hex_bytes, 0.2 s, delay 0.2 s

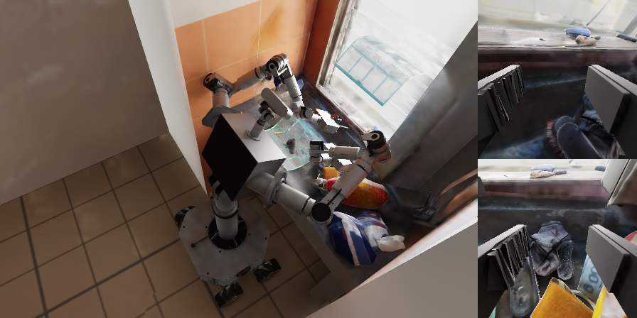R 550 1256 850, 73 53 44, 52 0 -86, 58. L 564 1264 1053, 89 45 12, 23 -20 -95, 61. Camera 1440, 0 84 55, 100 0 0

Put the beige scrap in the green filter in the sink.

8008008008008008003368ED8A5A1265D876924386
